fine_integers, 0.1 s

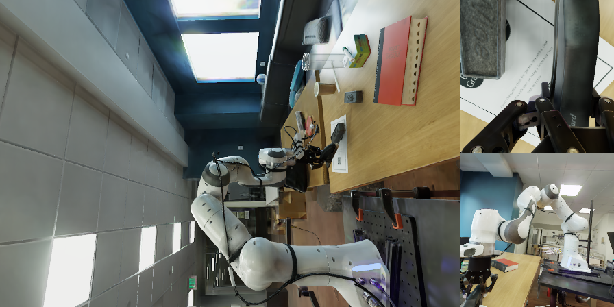R 397 493 71, -2 1 -100, -89 -46 1, 41. Camera 208 -823 499, 16 99 5, 0 5 -100
39695,49298,7083,26770,-16364,-308,4146

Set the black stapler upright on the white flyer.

39362,52406,5294,25977,-17633,-8,161
